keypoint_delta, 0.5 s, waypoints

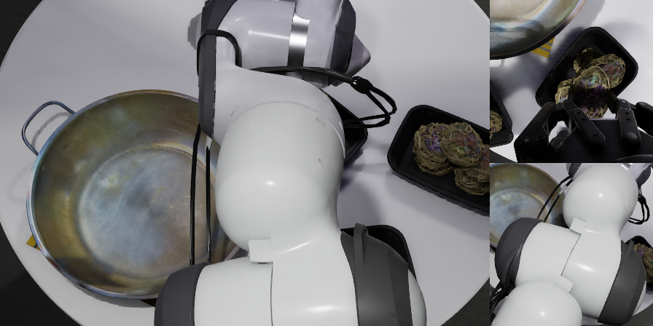R 88 1010 636, 1 100 0, 8 0 100, 55. Camera 1105, 0 88 47, 100 0 0

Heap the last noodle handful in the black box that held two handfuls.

R500501499497499468503499533
